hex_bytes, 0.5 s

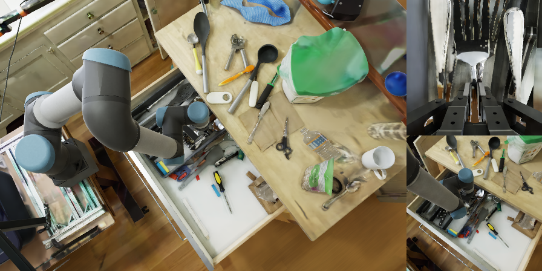R -8 1341 321, 3 100 4, -71 -1 70, 8. Camera 1410, 0 98 21, 100 0 0

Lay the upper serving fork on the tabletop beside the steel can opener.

7F87F77697FD802842FFF
